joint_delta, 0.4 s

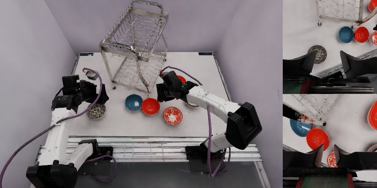R joints 36 87 62 -30 0 20, 290 -79 110, 46 34 -82, 33 -92 -19, 37. L joints 4 57 55 -45 23 10, 263 261 196, 66 -34 -67, -32 -93 16, 85. Camera -123 24 856, 51 2 -86, 0 -100 -3

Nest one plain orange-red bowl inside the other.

R512523463562507508499
